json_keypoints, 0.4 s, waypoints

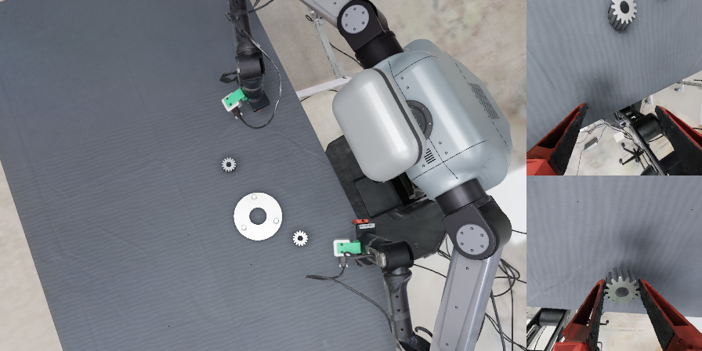R 226 -334 60, -1 0 -100, 8 -100 0, 42. L 146 148 75, 7 -35 -93, -34 -89 31, 90. Camera 449 189 1406, -11 -22 -97, -91 42 1
{"right": {"points": [226.9, -334.3, 180.2, 223.6, -303.7, 60.2, 228.5, -365.1, 60.2]}, "left": {"points": [138.4, 189.4, 187.4, 127.4, 98.7, 92.1, 165.2, 196.4, 58.3]}}

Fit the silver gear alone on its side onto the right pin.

{"right": {"points": [296.6, -193.4, 198.0, 298.2, -183.6, 78.0, 295.9, -203.5, 78.0]}}
